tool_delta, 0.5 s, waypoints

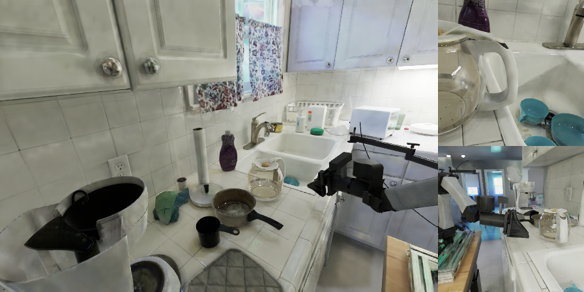R 354 428 641, -52 14 84, 83 -14 53, 42. Camera 495, -2 35 93, 100 6 0

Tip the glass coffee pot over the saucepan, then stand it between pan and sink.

R510493527501508495499
